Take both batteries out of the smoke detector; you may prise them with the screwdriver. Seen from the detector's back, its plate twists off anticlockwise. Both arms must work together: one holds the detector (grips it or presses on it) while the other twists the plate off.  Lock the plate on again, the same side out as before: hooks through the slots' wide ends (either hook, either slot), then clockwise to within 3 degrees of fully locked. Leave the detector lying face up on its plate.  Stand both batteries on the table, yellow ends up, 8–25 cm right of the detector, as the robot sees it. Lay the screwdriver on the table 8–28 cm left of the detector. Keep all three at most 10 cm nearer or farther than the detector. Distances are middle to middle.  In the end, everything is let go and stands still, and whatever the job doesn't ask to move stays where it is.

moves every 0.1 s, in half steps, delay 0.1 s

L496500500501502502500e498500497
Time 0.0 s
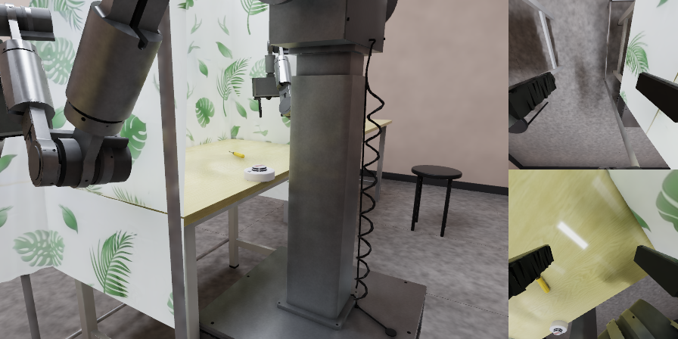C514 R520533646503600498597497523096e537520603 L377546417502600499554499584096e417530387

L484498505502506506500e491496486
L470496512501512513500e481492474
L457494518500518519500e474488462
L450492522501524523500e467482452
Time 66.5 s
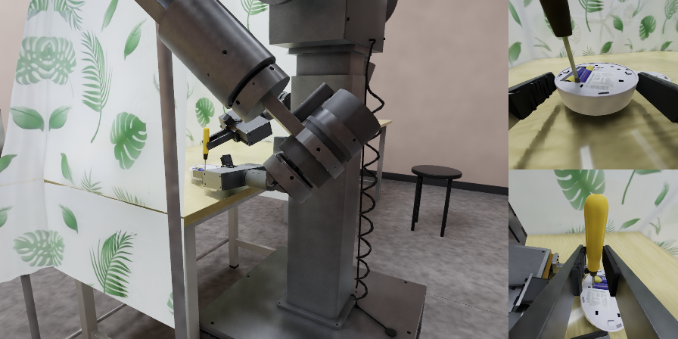C514 R465539488419537456446478581019e585541570 L466560497433509574574503567093e516527364

R502504496507500503490
R502504496507500503490
R502502496507500503490
R502502496507500503490
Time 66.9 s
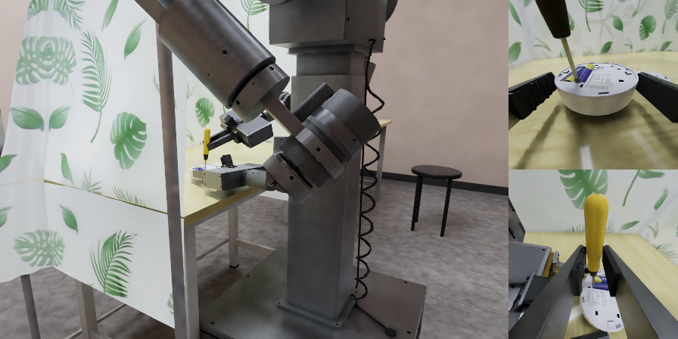C514 R465539487418537457446473580019e586541569 L466560497433509574574503567093e516527364

R502504496507500503490
R502504496507500503490
R503504498
R502500496504498502490
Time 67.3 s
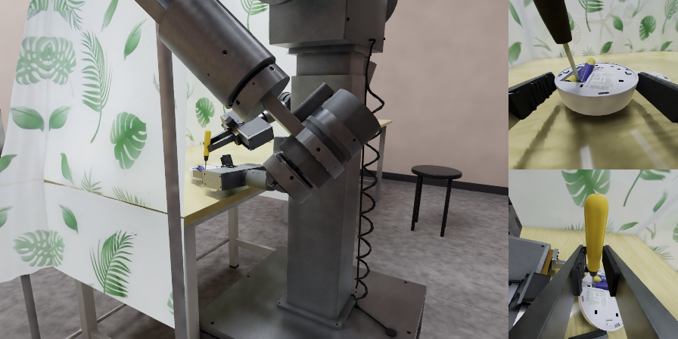C514 R466540486417538459447468579019e587541567 L466560497433509574574503567093e516527364

R502502496505498504490
R502502496505500504490e512498485
R502502496506500501490e513498483
hold
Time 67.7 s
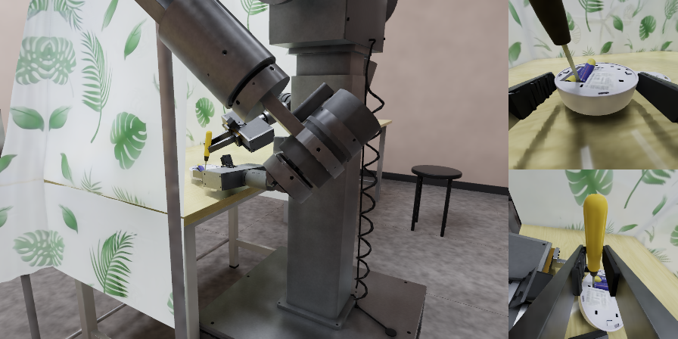C514 R466540485416537460447464577019e588541566 L466560497433509574574503567093e516527364

hold
hold
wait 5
R502500496505500504490
R503502493513500509490
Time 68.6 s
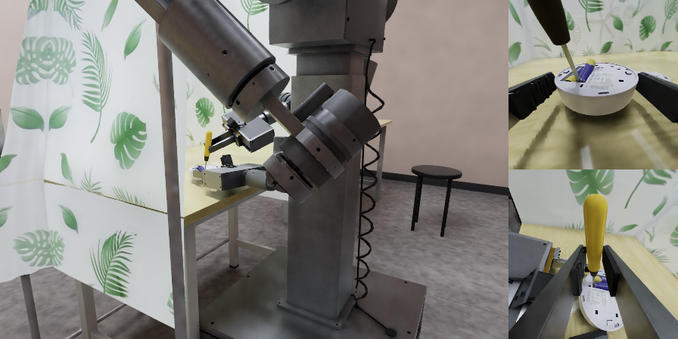C514 R466540485416537460447463577019e588541565 L466560497433509574574503567093e516527364

R504502495511500507490
R503502498508500505490
R500500500
R498498504
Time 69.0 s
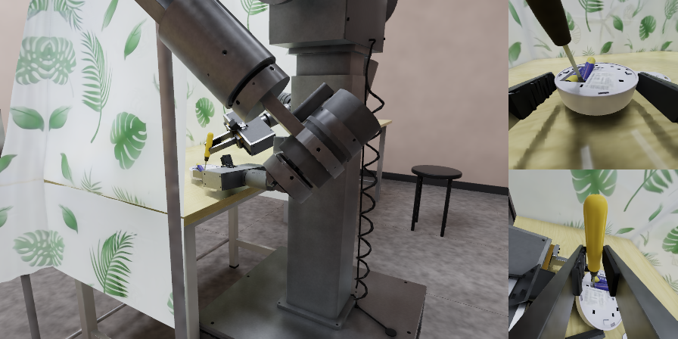C514 R467541485414536463449455574019e590540564 L466560497433509574574503567093e516527364

R498494504497500499490
R498492501
R498480504489500493490
R495468508477500486490
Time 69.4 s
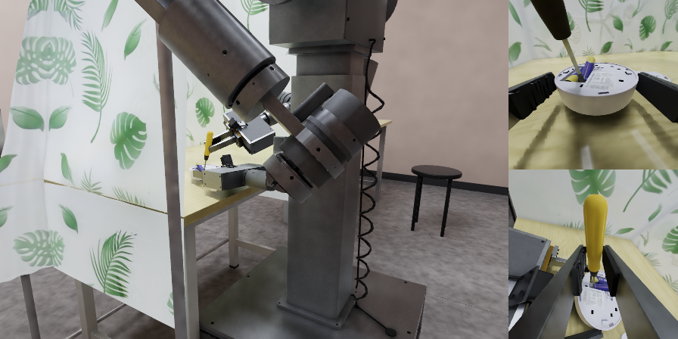C514 R467539485415536462449458575019e589540564 L466560497433509574574503567093e516527364

R490458514474500485490
R489450516474500485490
R493470511487502491490
R496494505e502498492
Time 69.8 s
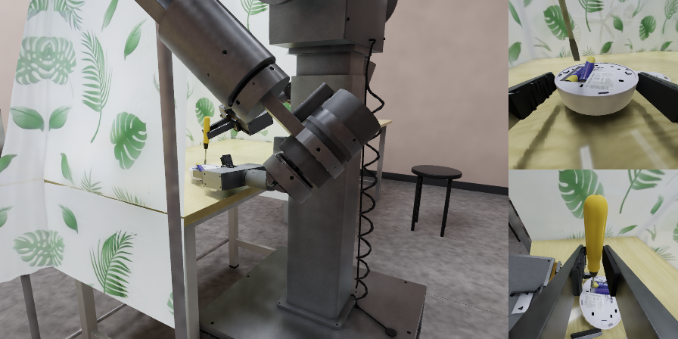C514 R465531487419538455445477580019e584540565 L466560497433509574574503567093e516527364

R499498498
hold
hold
hold
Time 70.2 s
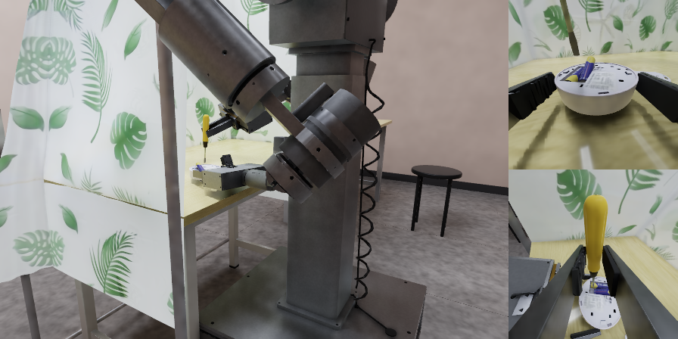C514 R465530488419538456445478581019e583540565 L466560497433509574574503567093e516527364

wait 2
R485504517493502497490e490502514
R450506553482506490490e467502535
R428500581473508484490e451500545
R439494569478508488490e460498537
R473494531491504496490e483498518
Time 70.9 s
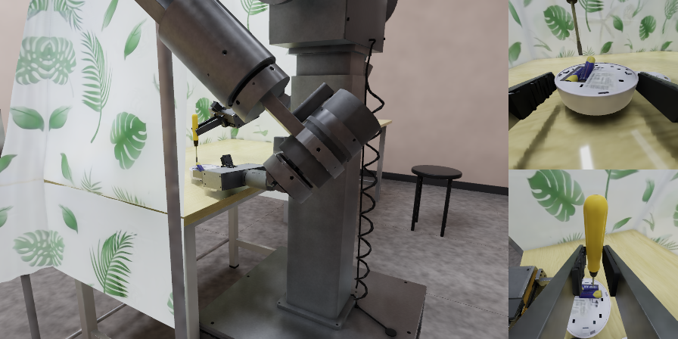C514 R455531499420538453448495585019e577540570 L466560497433509574574503567093e516527364

R495498508
R498500501
R500500500
hold
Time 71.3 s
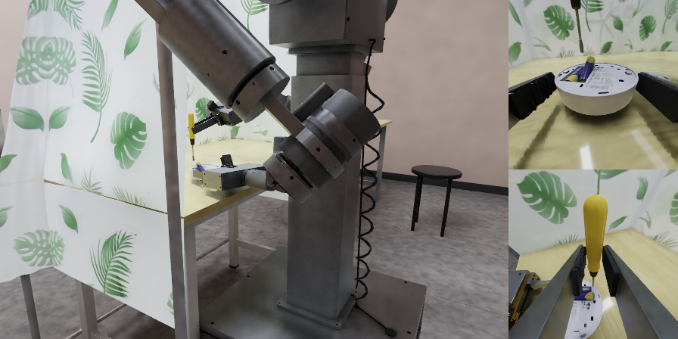C514 R453530501420538453448497586019e576540572 L466560497433509574574503567093e516527364

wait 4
R501508497
R501514494
R504514495502502499490
R502510496
R503508493
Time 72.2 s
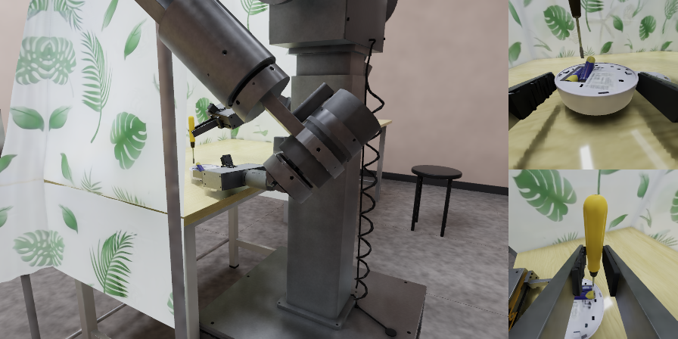C514 R453532501420538454449497586019e577540572 L466560497433509574574503567093e516527364

R504510495
R502510496
R502506499
R502506499
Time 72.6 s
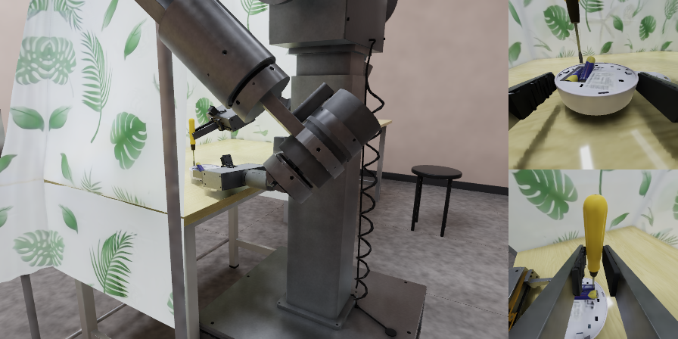C514 R453534500420538454449497586019e578540571 L466560497433509574574503567093e516527364

R500508500
R500506500
R500506500
R500506500
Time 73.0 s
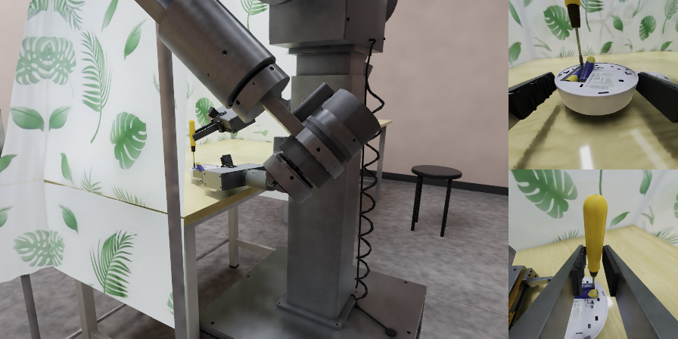C514 R453535500420538454449497586019e578540572 L466560497433509574574503567093e516527364

R499504503
R499502506
hold
R498502504
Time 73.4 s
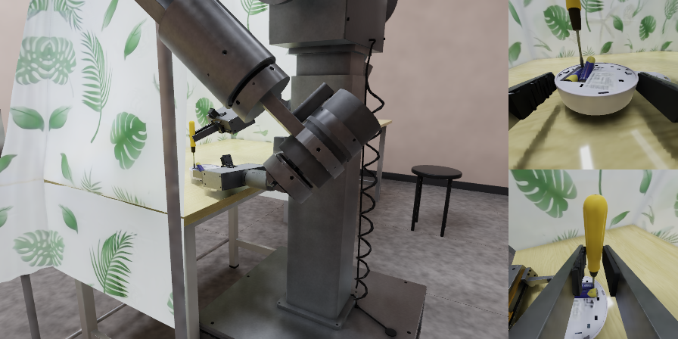C514 R453536500420538454449497586019e578540572 L466560497433509574574503567093e516527364

R498502504
hold
R498502501
R498504501
R499504503
